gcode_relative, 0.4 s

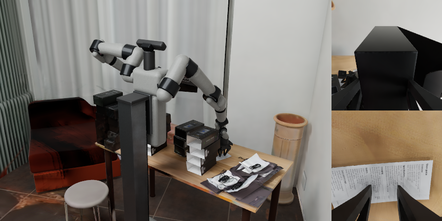R 442 -204 19, 5 8 -100, 88 -47 1, 32. L 348 154 465, 57 -82 -4, -45 -35 82, 52. Camera -1144 -1067 969, 72 61 -34, 65 -76 0

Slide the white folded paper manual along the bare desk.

T1 G91 G1 X1.2 Y0.3 Z-7.5 A0.0 B0.0 C0.1 S23.0
T2 G91 G1 X0.0 Y0.0 Z0.0 A0.0 B0.0 C0.0 S45.1
